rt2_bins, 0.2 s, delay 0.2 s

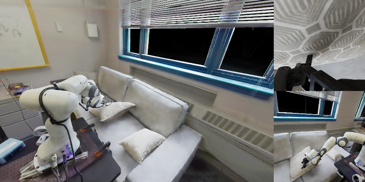R 472 620 137, 20 49 -85, -94 35 -2, 85. Camera -9 -603 998, 62 65 -44, 73 -68 4

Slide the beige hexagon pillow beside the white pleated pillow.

0 125 105 129 123 129 127 0
